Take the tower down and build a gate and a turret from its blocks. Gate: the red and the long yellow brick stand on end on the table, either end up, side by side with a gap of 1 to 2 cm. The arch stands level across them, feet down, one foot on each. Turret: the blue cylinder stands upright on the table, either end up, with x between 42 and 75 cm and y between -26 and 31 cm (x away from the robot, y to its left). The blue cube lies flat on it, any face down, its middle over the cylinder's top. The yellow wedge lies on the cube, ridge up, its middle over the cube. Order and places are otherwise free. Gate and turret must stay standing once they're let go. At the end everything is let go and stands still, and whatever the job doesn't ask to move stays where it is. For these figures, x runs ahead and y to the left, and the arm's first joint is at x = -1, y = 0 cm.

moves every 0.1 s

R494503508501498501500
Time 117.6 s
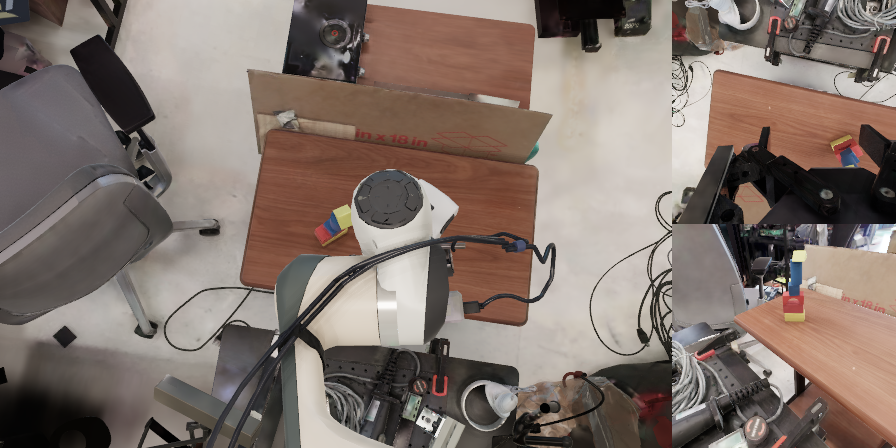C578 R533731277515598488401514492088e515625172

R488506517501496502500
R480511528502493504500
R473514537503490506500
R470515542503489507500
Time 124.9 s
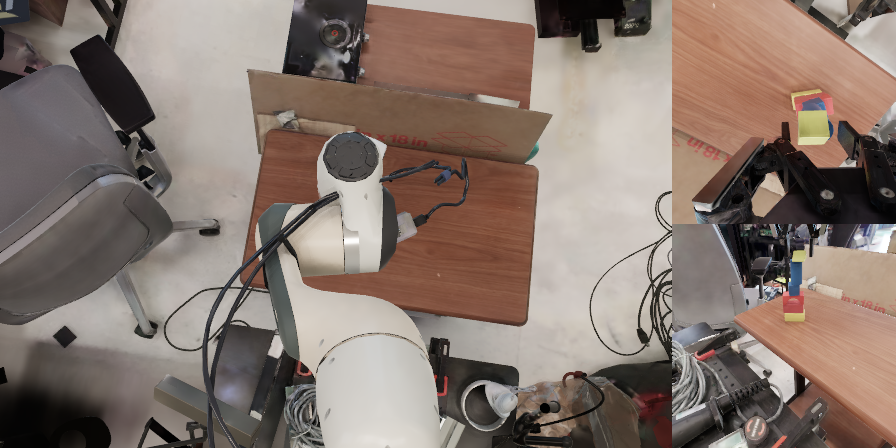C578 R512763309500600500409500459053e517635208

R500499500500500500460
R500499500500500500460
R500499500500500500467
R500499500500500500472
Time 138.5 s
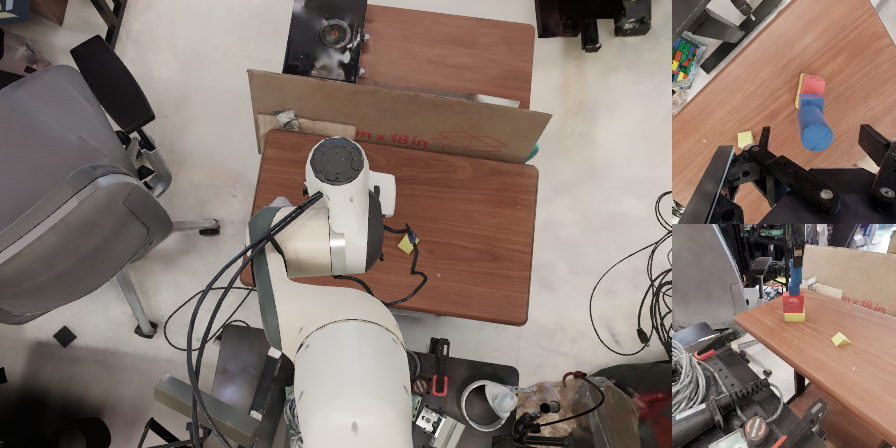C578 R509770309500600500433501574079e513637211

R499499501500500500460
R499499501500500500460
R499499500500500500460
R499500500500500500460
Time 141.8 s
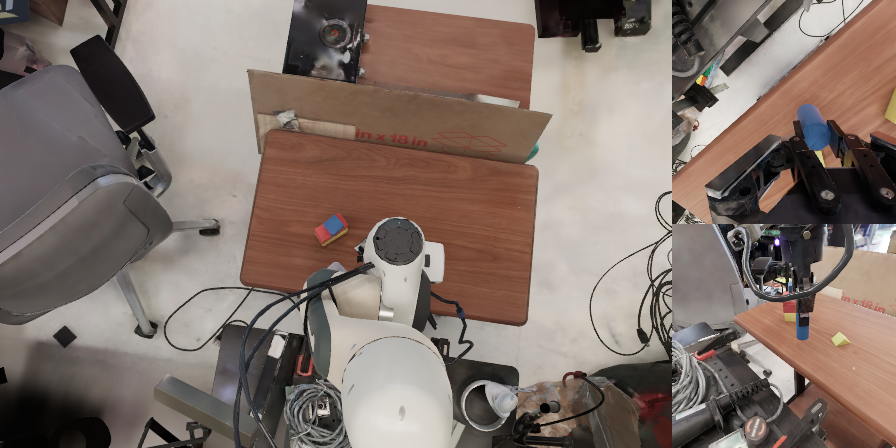C578 R531790285501600498434503575030e519637211

R505519499
R503517500
R503515500
R503515500
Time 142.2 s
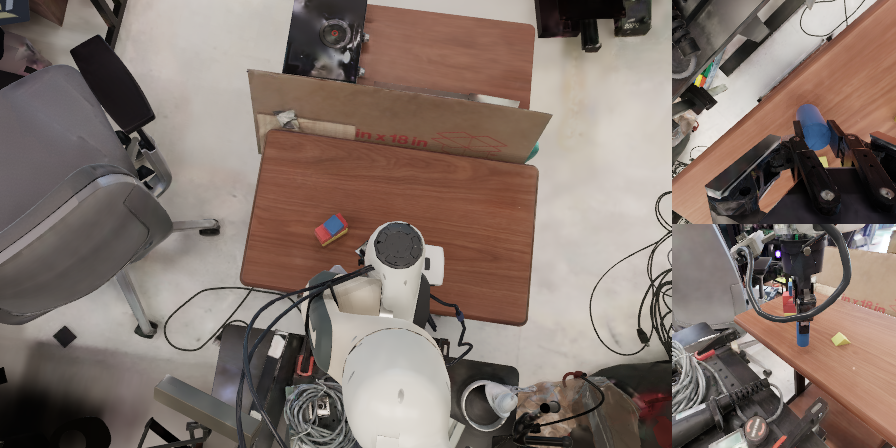C578 R531793285501600498434503575030e519639214

R503515501
R502515501
R502514502
R502511502
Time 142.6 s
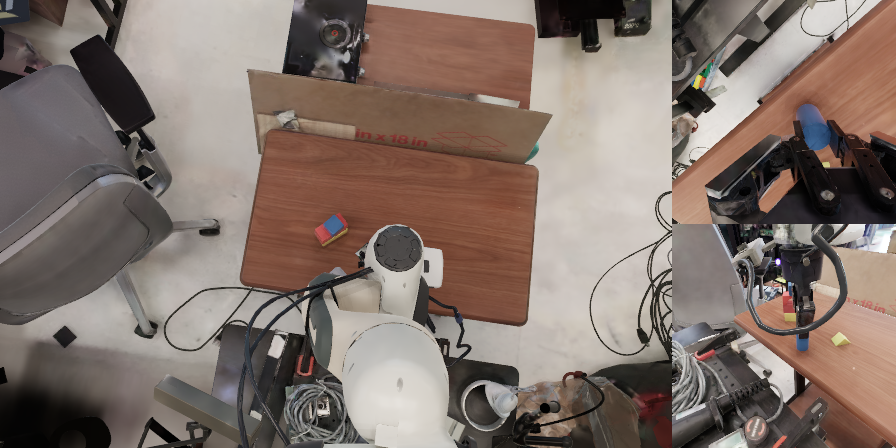C578 R531796284501600498433503575030e519640216

R502508503
R503506503
R503505504
R503504503
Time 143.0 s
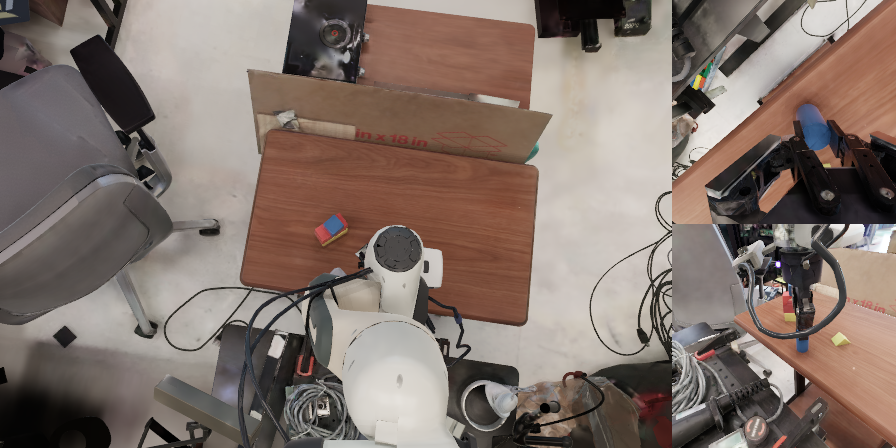C578 R531797284501600498433503575030e519641217

R502504503
R502504502
R501504501
R500502500
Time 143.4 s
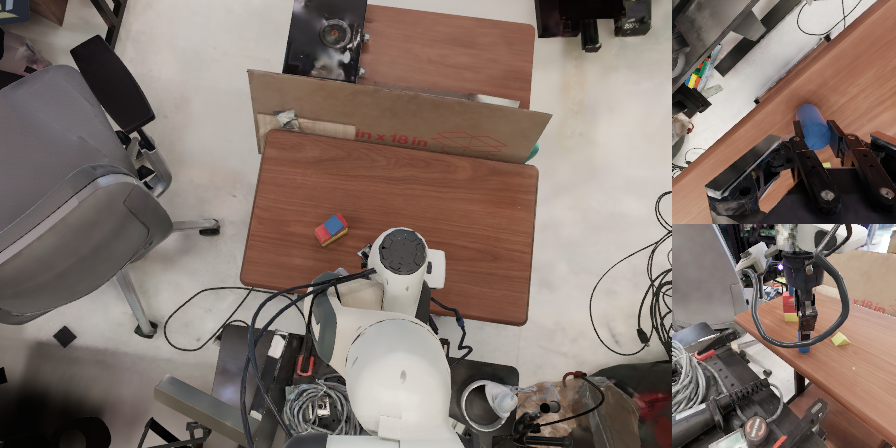C578 R532798285500600500434500575030e519641218

hold
hold
hold
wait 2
R500499500500500500540
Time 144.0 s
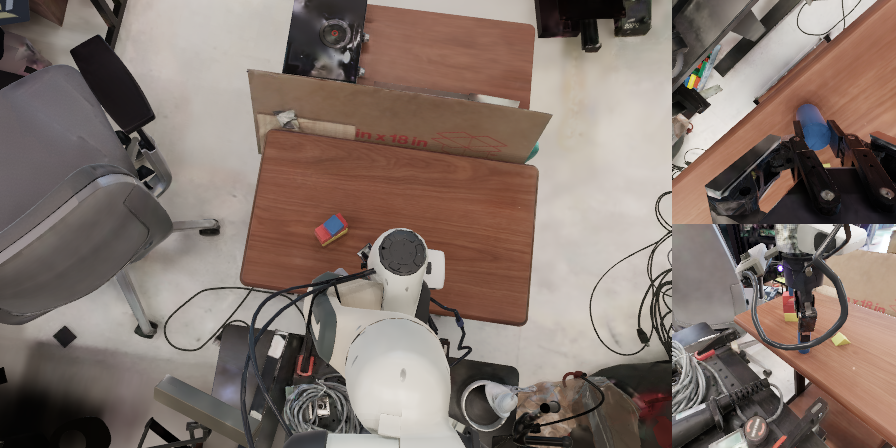C578 R532799285500600500434500575030e519642218

R500498500500500500540
R500499500500500500540
R500499500500500500540
R500499499500500500535
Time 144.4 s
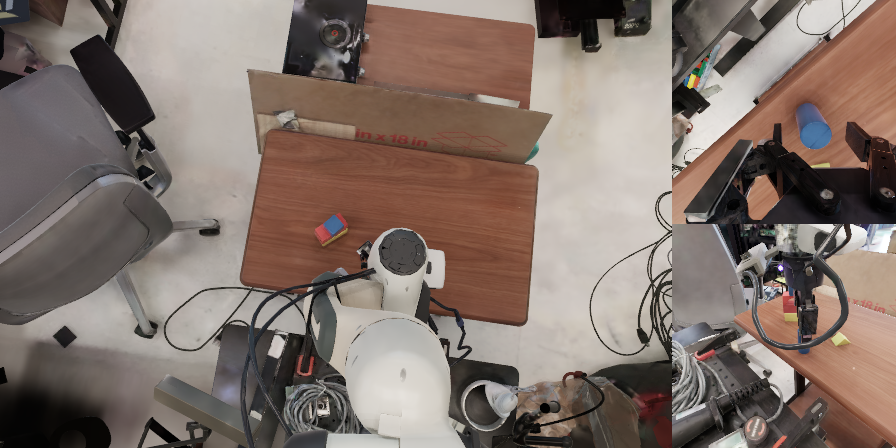C578 R532799285500600500434500575067e519642218

R500499499500500500521
R500499499500500500508
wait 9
R500497499
R500496499
R500486499
R500475499
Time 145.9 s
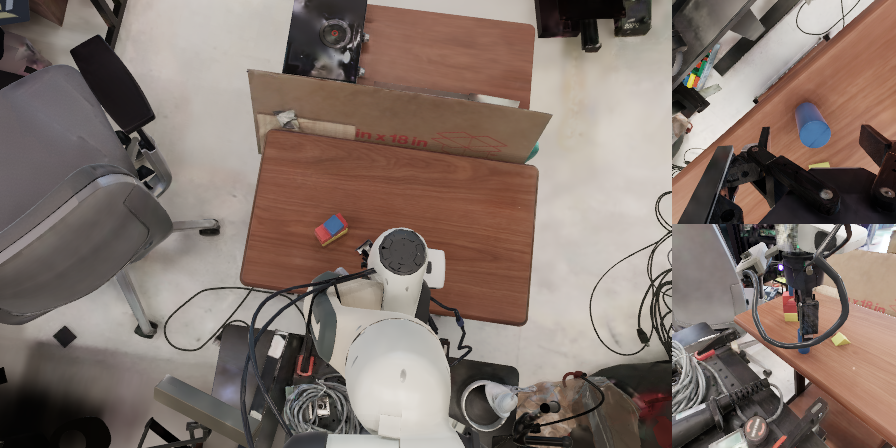C578 R532798286500600500434500575088e519641217

R498456500
R496439500
R489431506
R482428511
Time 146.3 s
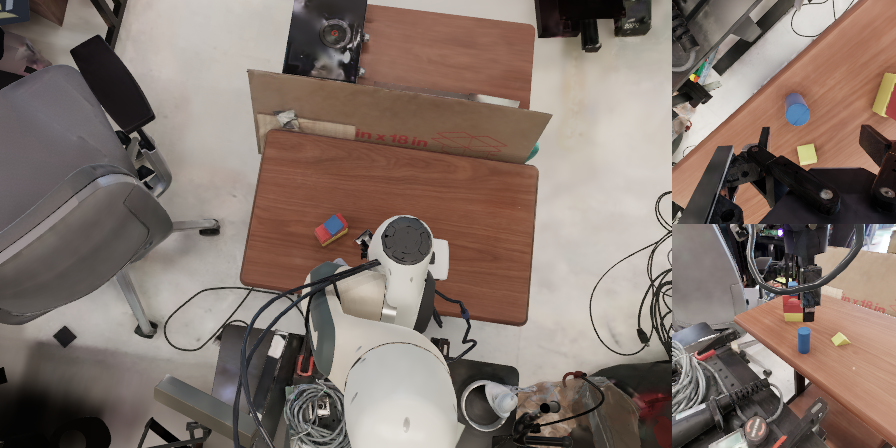C578 R530786288498600501433498575088e519636209

R475444518
R472461524498501497500
R473478527498501497500
R472493531498501497500
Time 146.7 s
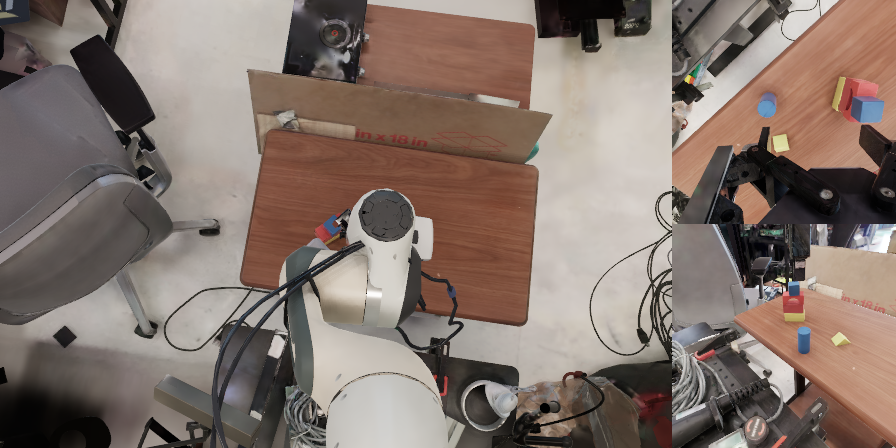C578 R520769294497600502433497574088e517632200

R472503534498501497500
R472510536497501497500
R475522534497501496500
R480530532497502496500
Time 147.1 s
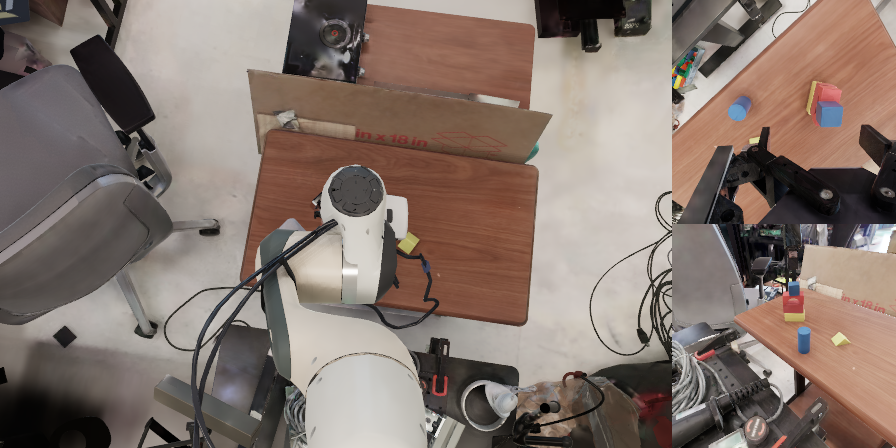C578 R510769302497600502433497574088e514634205

R485533527497502496500
R490532524498502496500
R495524519499501497500
R499521516499501497500
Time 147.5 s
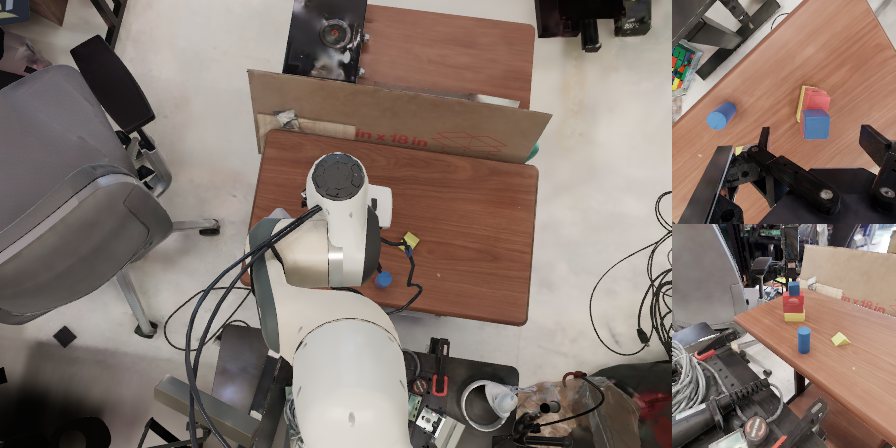C578 R506775306497600500433499574088e512638212

R501519512500501497500
R501519510500501497500
R501519509500501497500
R501520509500502497500
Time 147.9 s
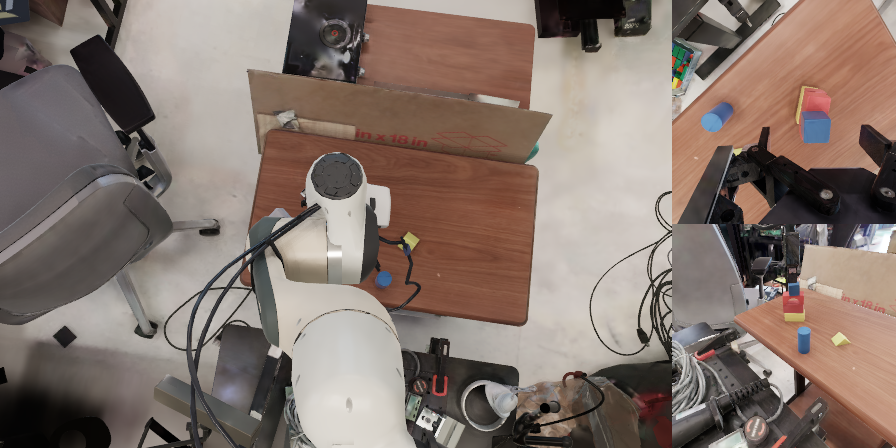C578 R506778307498600499433499574088e512639214

R501520509500502497500
R501520510500502497500
R501518509
R501515509
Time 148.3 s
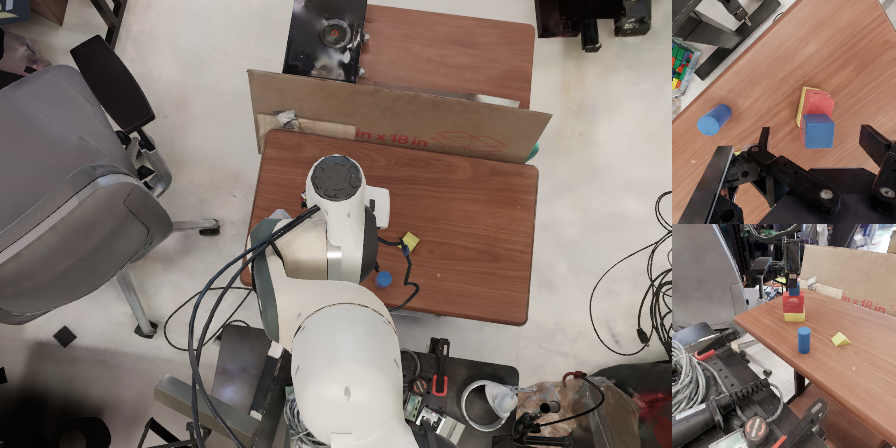C578 R506781307498600499433499574088e512641217

R500512509
R500509509
R500509509
R501508507
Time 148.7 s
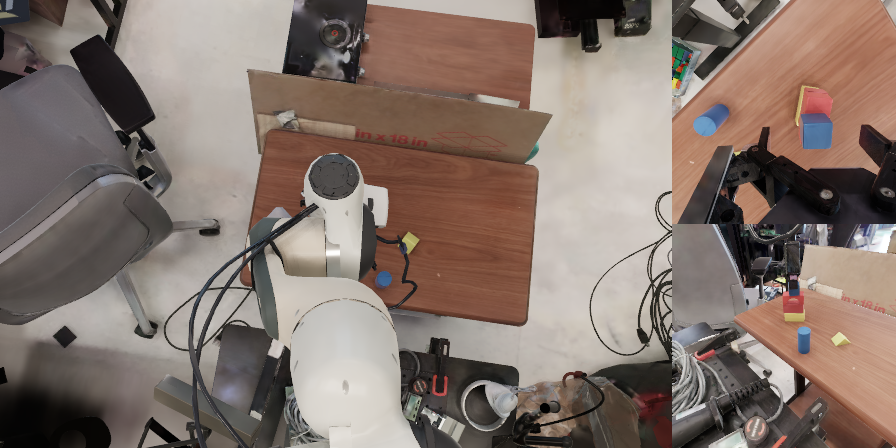C578 R506782308499600499434500575088e511642218

R501507505
R501504503
R501501501
hold
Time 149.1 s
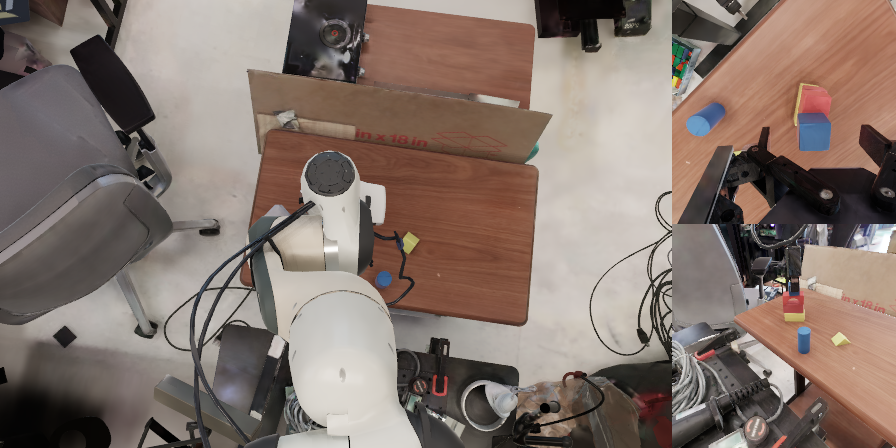C578 R506785309500600499434501575088e511643220

R501497499
R501497498
R501498498
R501498498
R501498498
R501498498
R501498498
R501498498
R501498498
R501498498
R501498498
R501498498
R501498498
R501498498
R501498497
R501499497
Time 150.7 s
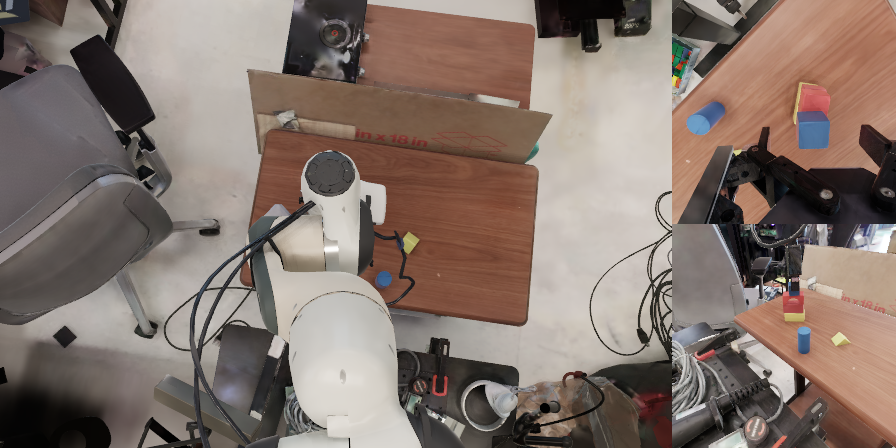C578 R506784310500600500434500575088e511643220

R501500498
hold
hold
hold
hold
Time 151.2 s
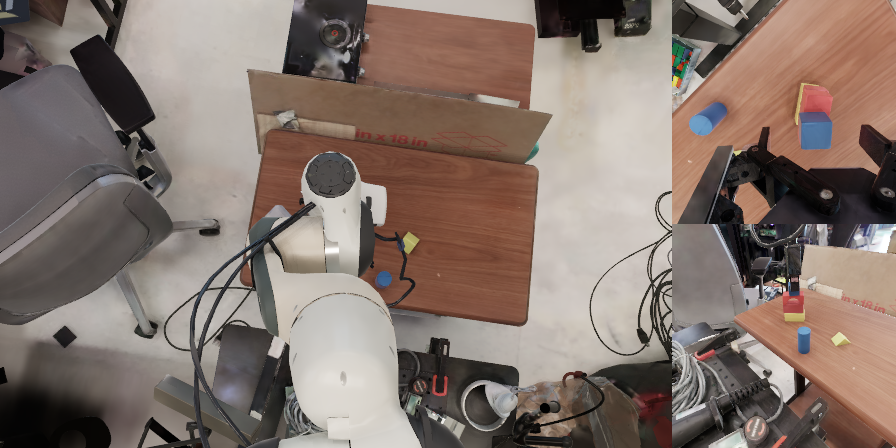C578 R507784309500600499434501575088e511643219

R500500500500499500460
R500500500500499500460
R500500500500499500460
R500500500500499500460
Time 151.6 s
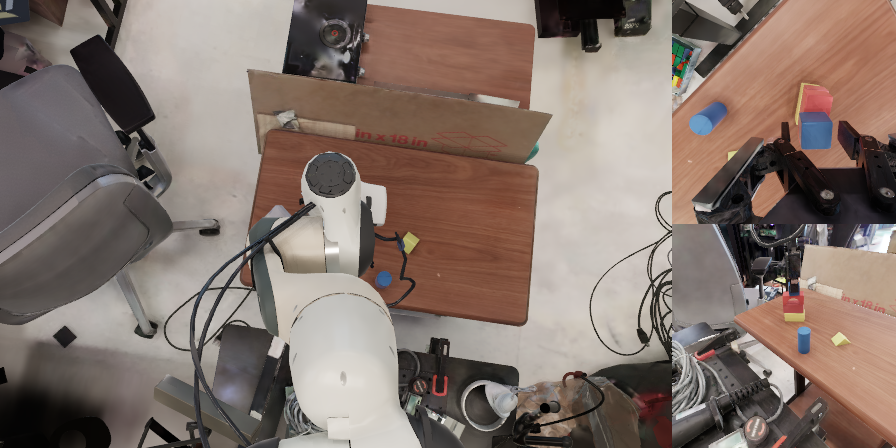C578 R507784309501600500434501575050e511643219

R500500500500499500460
R500500500500500501460
R499500500500500501467
R499500500500500501472
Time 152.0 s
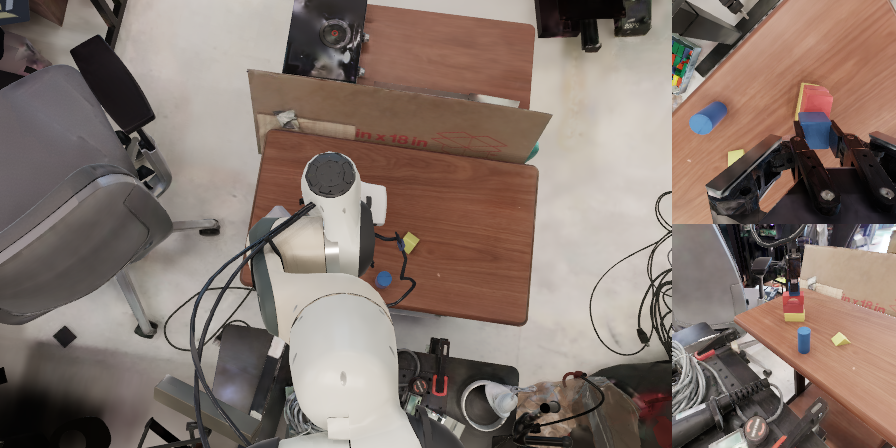C578 R507784309501600500434501575029e511643219

R499500500500500501472
R499500500500500501472
hold
hold
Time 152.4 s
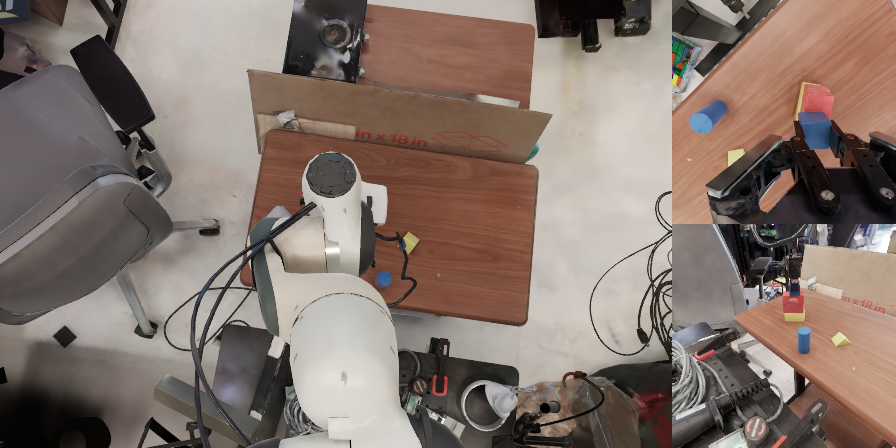C578 R507784309501600499433501574029e511642219

hold
R498500500
R499490499
R501480497
R512477486
R522478475
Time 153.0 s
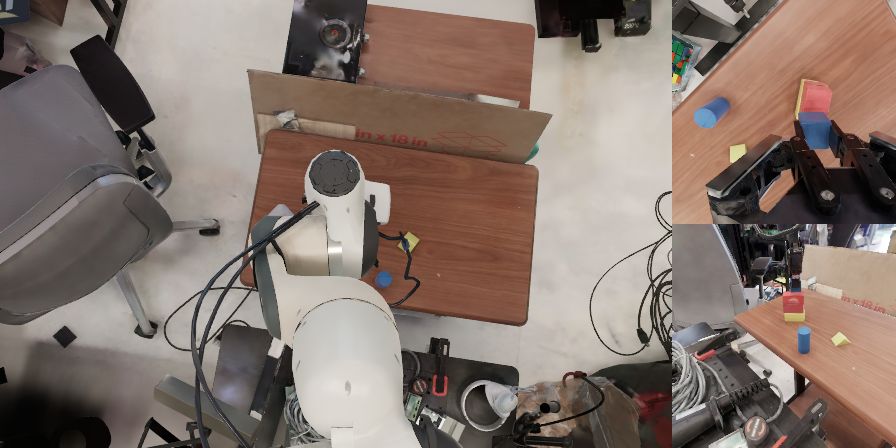C578 R508781309500600500433500574029e512641217

R526484470
R530492465
R531499464
R533505464
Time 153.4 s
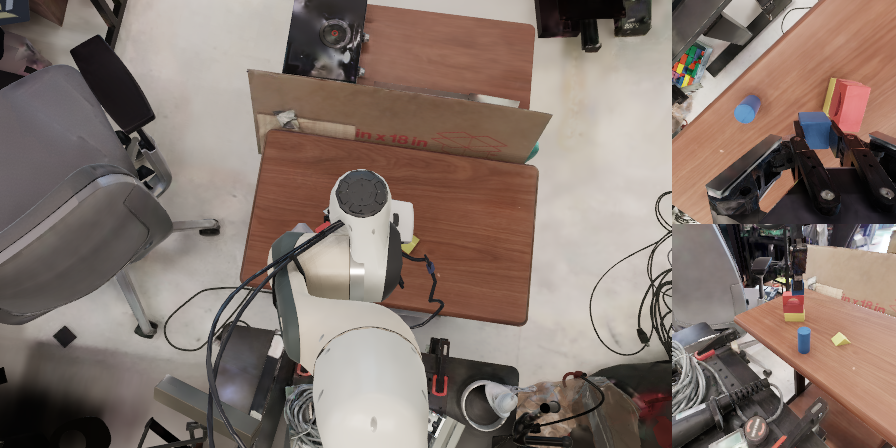C578 R518778299500600499433501574029e515636210

R525505474
R524508476
R522510479
R522511480
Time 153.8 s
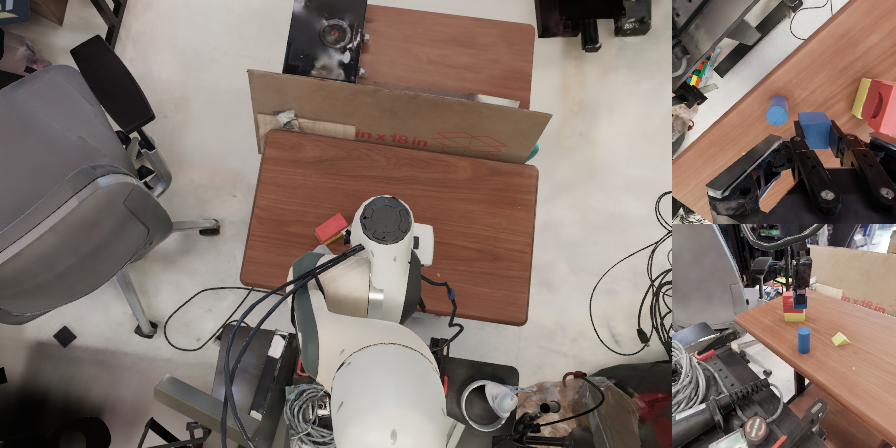C578 R525781291500600498433501574029e518635207

R521510482
R516507487
R511507492
R507507496
